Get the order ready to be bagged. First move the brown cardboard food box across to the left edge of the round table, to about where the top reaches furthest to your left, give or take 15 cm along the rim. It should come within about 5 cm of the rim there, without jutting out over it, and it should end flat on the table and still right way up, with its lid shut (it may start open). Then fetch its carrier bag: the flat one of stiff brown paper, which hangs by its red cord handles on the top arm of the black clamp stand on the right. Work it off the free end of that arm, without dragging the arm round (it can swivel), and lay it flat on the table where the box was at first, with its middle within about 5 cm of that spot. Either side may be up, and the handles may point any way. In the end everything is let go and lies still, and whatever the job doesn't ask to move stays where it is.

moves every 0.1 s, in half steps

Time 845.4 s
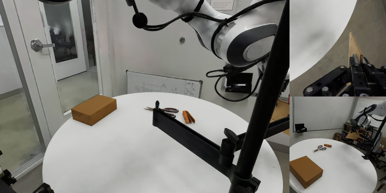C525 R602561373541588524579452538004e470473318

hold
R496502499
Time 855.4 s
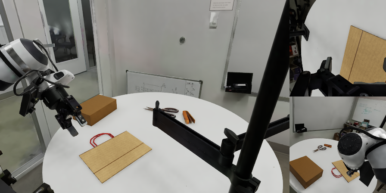C525 R448584367562567458444574537087e378440337

hold
hold
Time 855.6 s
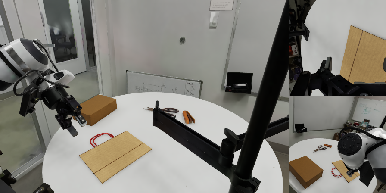C525 R448584367562567458444574537087e378440337

done
